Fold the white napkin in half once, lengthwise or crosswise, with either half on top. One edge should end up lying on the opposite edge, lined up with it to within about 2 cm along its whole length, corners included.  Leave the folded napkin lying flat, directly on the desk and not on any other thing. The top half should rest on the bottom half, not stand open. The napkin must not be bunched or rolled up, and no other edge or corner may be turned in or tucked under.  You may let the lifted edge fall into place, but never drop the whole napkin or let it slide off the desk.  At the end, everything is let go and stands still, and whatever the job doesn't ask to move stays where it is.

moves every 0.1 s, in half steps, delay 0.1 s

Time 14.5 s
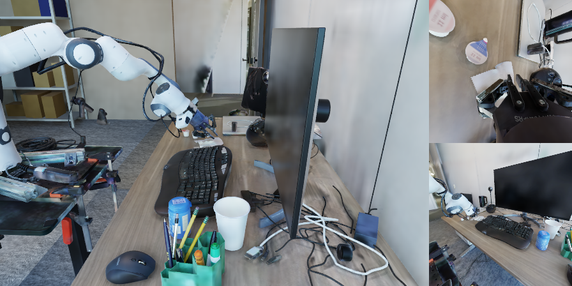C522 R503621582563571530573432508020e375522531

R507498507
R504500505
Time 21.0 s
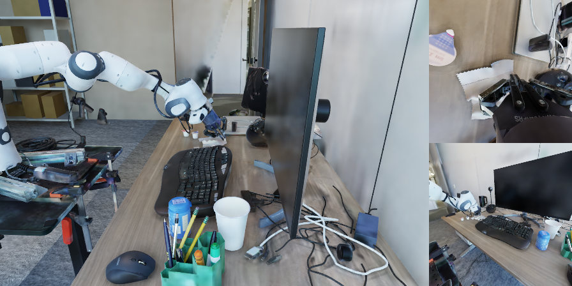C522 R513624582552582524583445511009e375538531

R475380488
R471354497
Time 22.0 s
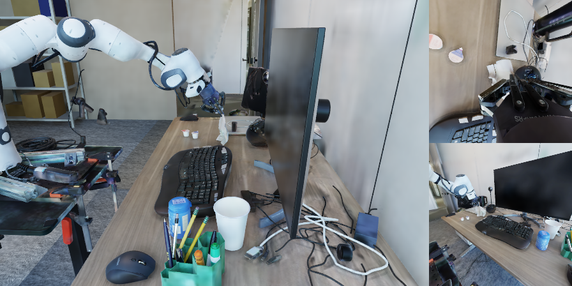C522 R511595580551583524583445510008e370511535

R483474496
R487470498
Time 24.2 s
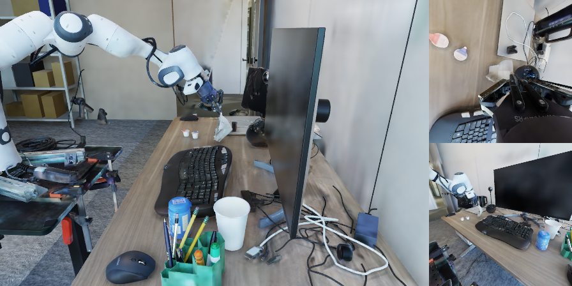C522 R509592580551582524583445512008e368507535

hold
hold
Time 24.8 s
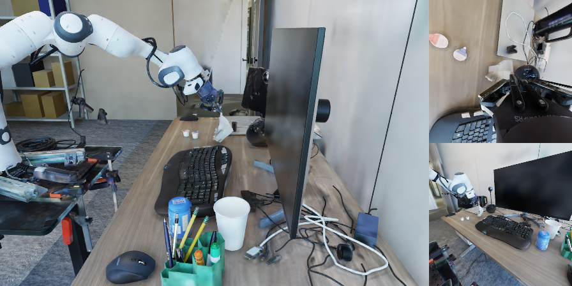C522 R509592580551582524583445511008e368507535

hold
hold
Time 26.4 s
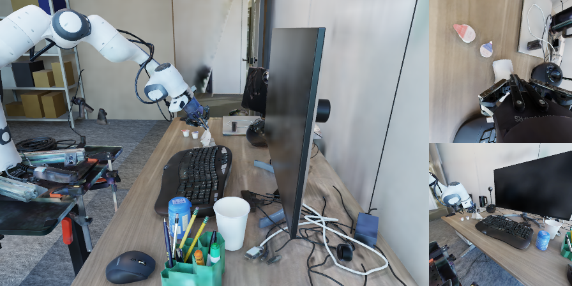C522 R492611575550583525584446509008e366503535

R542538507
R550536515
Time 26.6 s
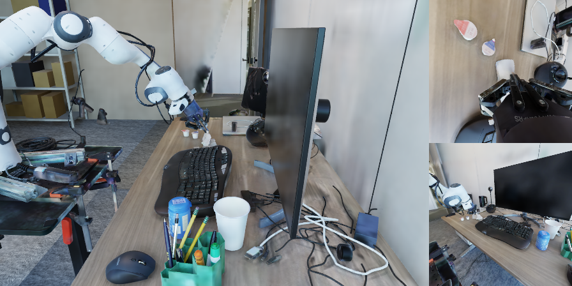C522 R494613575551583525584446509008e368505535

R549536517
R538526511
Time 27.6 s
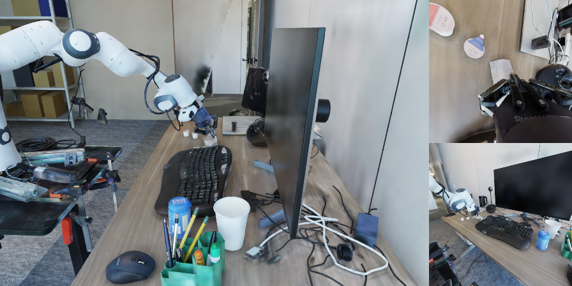C522 R503621578551582526583445509008e372519535

R512510501
R508508498494498501491
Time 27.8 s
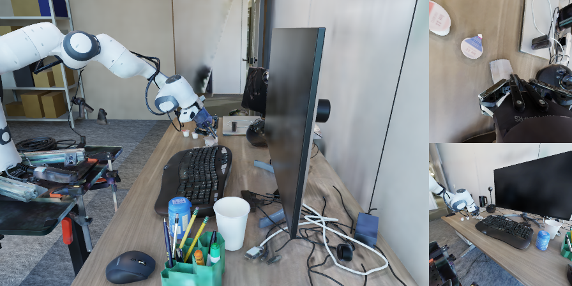C522 R504621579552582526583445509008e372520535

R504506498494498501491
R502506497494498501491
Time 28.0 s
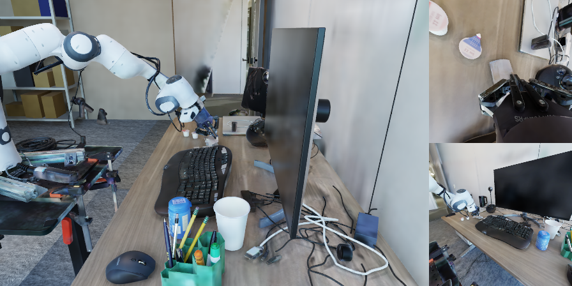C522 R504621579551582525583445509008e372521535

R501506498
R499504497
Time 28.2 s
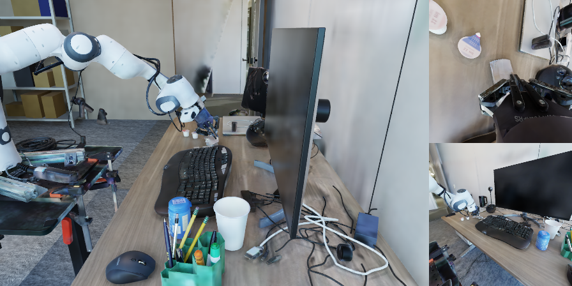C522 R505621578551582525583445510008e372522535

R498504499
R498504499
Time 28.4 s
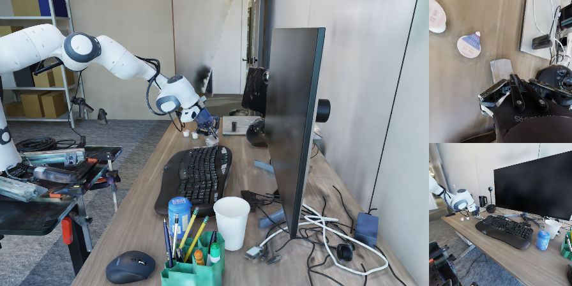C522 R505622578551582524583445511008e372522535

R496502499
R496502499
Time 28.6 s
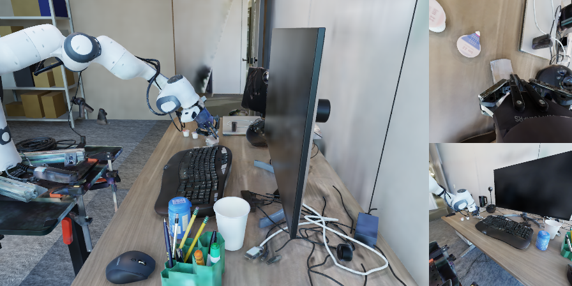C522 R505622578551582524583445511008e372522535

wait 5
R498502499500500500515
R498502499500500500515
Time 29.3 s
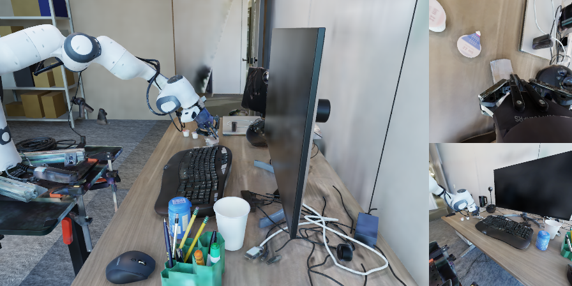C522 R505622578551582524583445511008e372522535

R498500499500500500515
R497502498500500500507
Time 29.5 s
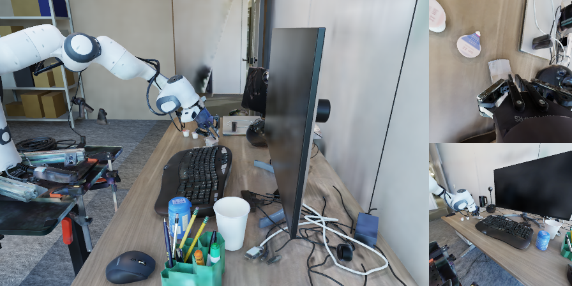C522 R505621579552582524583445511023e372522535

R495506497
R495506497
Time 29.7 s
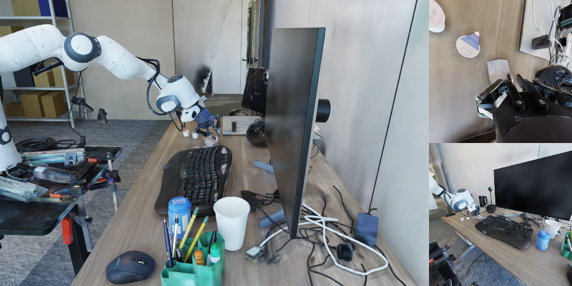C522 R505621579552582524583445511023e372522535

R495506497
R495506497
R495506497
R495504497
R495504497
R481478492499500502506
R469450486499500502506
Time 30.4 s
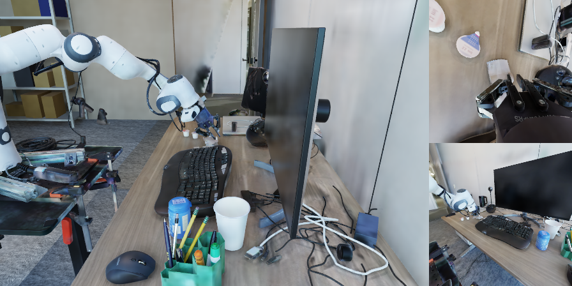C522 R505621578552582524583445511025e372521535

R456424480501500503509
R449402480502498501505
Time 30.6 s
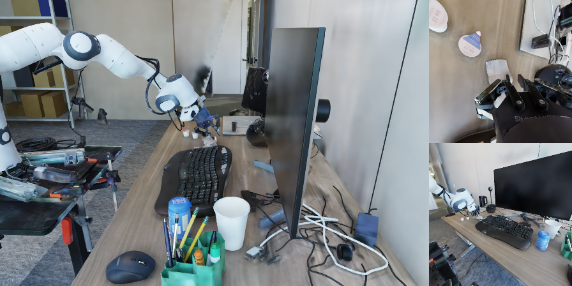C522 R502619576551583523583446511032e371516536

R447380481503498499509
R446368483503498499506
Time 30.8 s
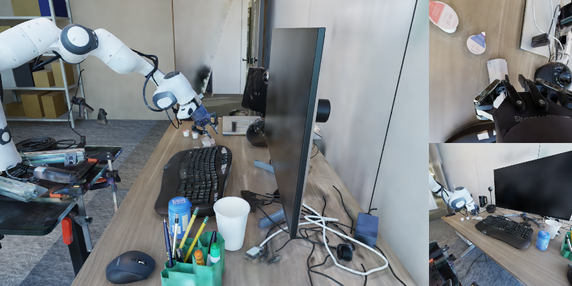C522 R500615575551583522584446511035e369511536

R459392489
R471422493
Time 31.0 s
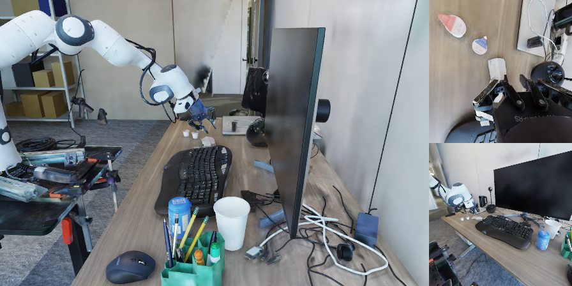C522 R497608575550583523584447510040e367504536

R486450493
R495466494
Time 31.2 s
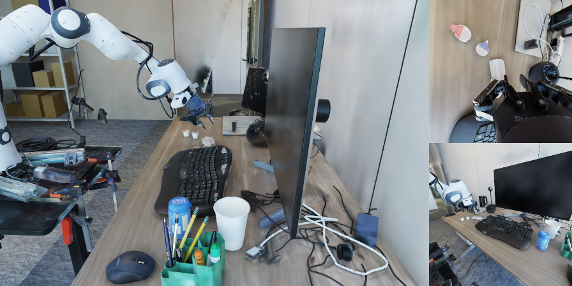C522 R494605574549584523584447510040e365500535

R503470495499496494500
R508466498500496493500
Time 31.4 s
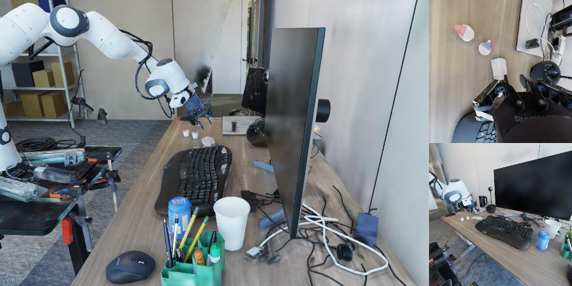C522 R493606573549584523585448511040e365499535

R511466502502498494500
R507472505
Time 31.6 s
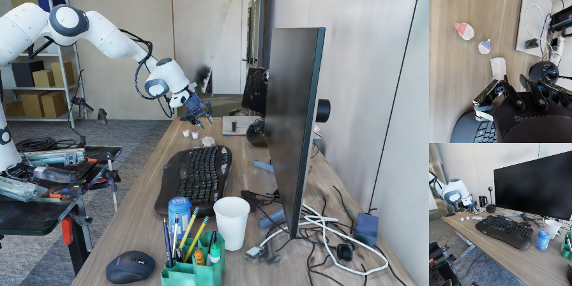C522 R494604573550583523584446511040e364498535

R503484502
R502496501
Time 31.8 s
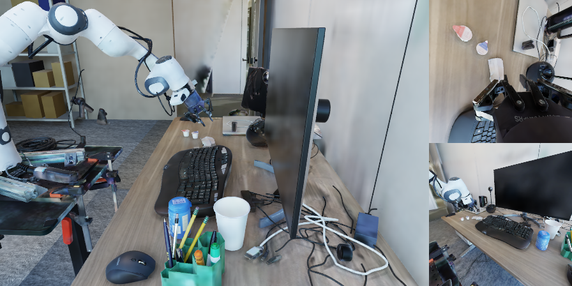C522 R495601574551583524583445511040e364497535

hold
R500506500
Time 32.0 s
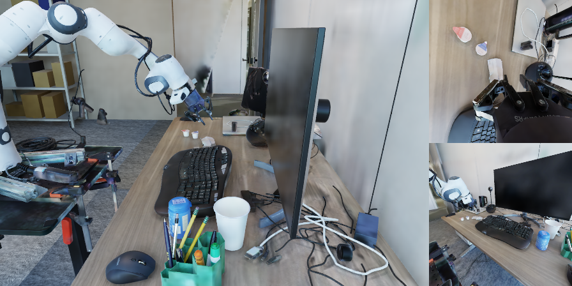C522 R494601574551583524583445511040e364497534

R502506501
R503504499
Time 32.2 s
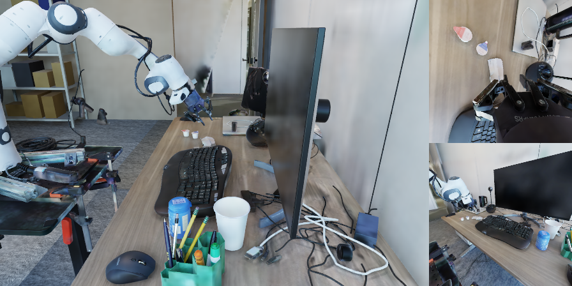C522 R494601574551583524583446511040e364497535

R504502501
R504502501
R504502501
R504502501
R504502501
R504502501
R503502502
R503502502
R503502502
R503500502
R503500502
R503500502
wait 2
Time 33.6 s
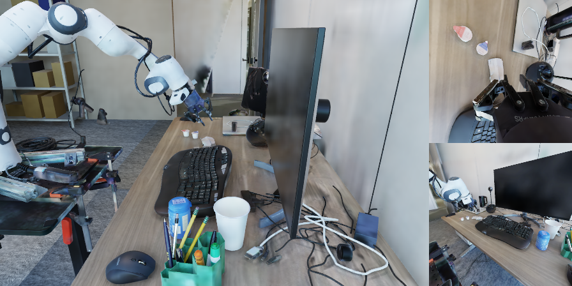C522 R494602574551583524583445511040e364497535

hold
hold
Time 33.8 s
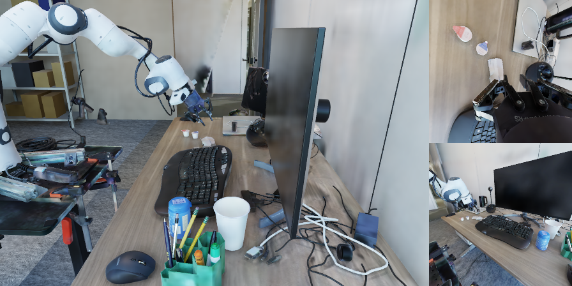C522 R494602574551583524583445511040e364497535

done
